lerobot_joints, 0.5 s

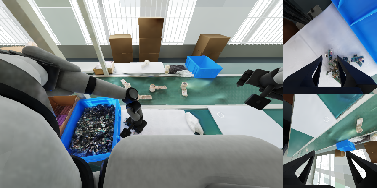R joints 59 76 113 -127 2 -47 -99, 337 -429 298, 42 -41 -81, 71 71 0, 89. L joints -74 38 -102 -109 -55 -46 -48, 265 96 28, -14 11 -98, 56 83 1, 41. Torso joints 608. Base. Camera 64 61 553, 69 0 -72, 0 -100 0
{"right_j1.pos": 59.2, "right_j2.pos": 76.3, "right_j3.pos": 113.0, "right_j4.pos": -126.9, "right_j5.pos": 1.9, "right_j6.pos": -47.4, "right_j7.pos": -99.5, "right_grip.pos": 99, "left_j1.pos": -73.8, "left_j2.pos": 38.4, "left_j3.pos": -101.7, "left_j4.pos": -109.4, "left_j5.pos": -55.3, "left_j6.pos": -46.3, "left_j7.pos": -47.8, "left_grip.pos": 46, "t1.pos": 608.2, "forward.pos": 0.0, "left.pos": 0.0, "turn_left.pos": 0.0}

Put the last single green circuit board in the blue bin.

{"right_j1.pos": 59.2, "right_j2.pos": 76.3, "right_j3.pos": 113.0, "right_j4.pos": -126.9, "right_j5.pos": 1.9, "right_j6.pos": -47.4, "right_j7.pos": -99.5, "right_grip.pos": 99, "left_j1.pos": -72.2, "left_j2.pos": 37.9, "left_j3.pos": -102.1, "left_j4.pos": -108.5, "left_j5.pos": -56.9, "left_j6.pos": -45.5, "left_j7.pos": -47.8, "left_grip.pos": 47, "t1.pos": 608.2, "forward.pos": 0.0, "left.pos": 0.0, "turn_left.pos": 0.0}
